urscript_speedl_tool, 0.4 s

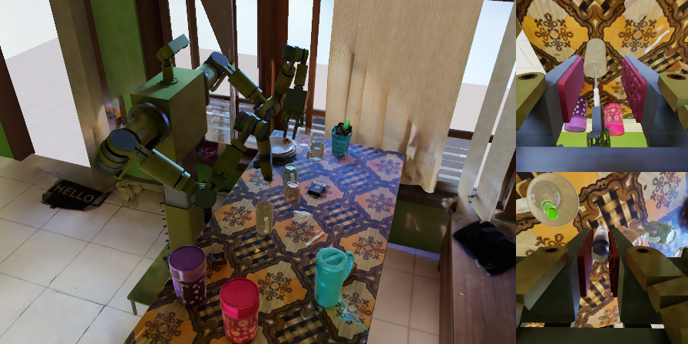R 45 1063 1516, 10 89 45, 1 -46 89, 12. L 138 990 1731, -18 86 -47, 94 0 -35, 31. Camera 1345, 0 56 83, 100 0 0

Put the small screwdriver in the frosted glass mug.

speedl(in_tool([0.038, -0.052, 0.014, 0.84, 0.27, 0.36]), a=5) # right
rq_move(255) # right
speedl(in_tool([0.025, 0.001, -0.019, -0.01, 0.00, -0.01]), a=5) # left
rq_move(157) # left
